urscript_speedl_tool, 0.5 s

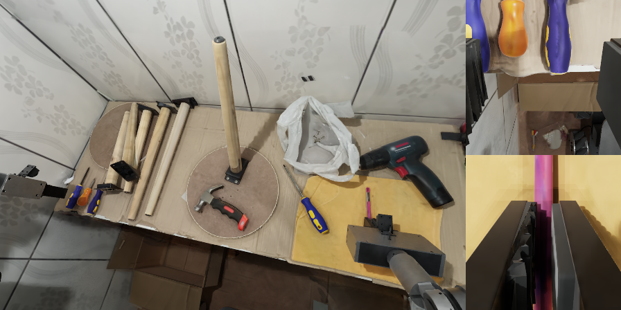R 212 662 69, 8 88 47, 98 0 -18, 6. L -635 518 166, 2 100 9, 98 0 -22, 50. Camera 681, -19 90 40, 98 21 0

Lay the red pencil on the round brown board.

speedl(in_tool([0.042, -0.038, -0.122, 0.02, -0.01, -0.01]), a=5) # right
rq_move(255) # right
speedl(in_tool([0.000, 0.000, 0.000, 0.00, 0.00, 0.00]), a=5) # left
rq_move(78) # left
